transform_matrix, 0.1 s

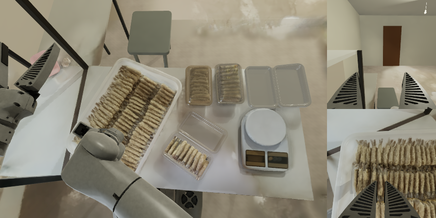R 311 143 71, 16 30 -94, 89 -45 1, 19. L 468 232 426, 99 0 -11, 0 -100 0, 119. Base. Camera 240 -123 755, 29 10 -95, 8 -99 -8
right matrix: 0.417 0.895 0.159 0.311 0.841 -0.447 0.304 0.143 0.343 0.007 -0.939 0.071; gripper: 0.019
left matrix: 0.109 0.004 0.994 0.468 0.004 -1.000 0.003 0.232 0.994 0.004 -0.109 0.426; gripper: 0.119
base: 0.000 0.000 0.000

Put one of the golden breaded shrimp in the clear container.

right matrix: 0.418 0.894 0.159 0.312 0.840 -0.447 0.308 0.144 0.347 0.004 -0.938 0.070; gripper: 0.021
left matrix: 0.106 0.004 0.994 0.468 0.004 -1.000 0.004 0.231 0.994 0.003 -0.106 0.426
